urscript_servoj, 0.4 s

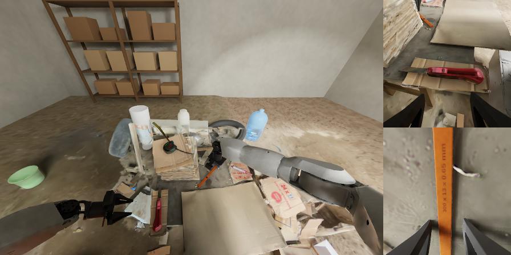R joints -66 -26 89 62 19 8 71, 682 -103 12, 0 -1 -100, 67 74 -1, 36. L joints 44 90 -87 -105 53 -24 41, 386 342 115, 24 -87 -43, -96 -26 0, 52. Torso joints -625. Base. Camera 153 61 727, 81 0 -58, 1 -100 0
servoj([-1.1512, -0.4481, 1.5613, 1.0861, 0.3263, 0.1385, 1.2468]) # right
rq_move(152) # right
servoj([0.7643, 1.5646, -1.5226, -1.8348, 0.9325, -0.4225, 0.7226]) # left
rq_move(109) # left
set_torso([-0.625])
set_base([0.000, 0.000, 0.0000])

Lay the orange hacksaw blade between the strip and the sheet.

servoj([-1.1522, -0.4490, 1.5629, 1.0868, 0.3262, 0.1386, 1.2398]) # right
rq_move(255) # right
rq_move(105) # left
set_base([0.000, 0.000, 0.0001])
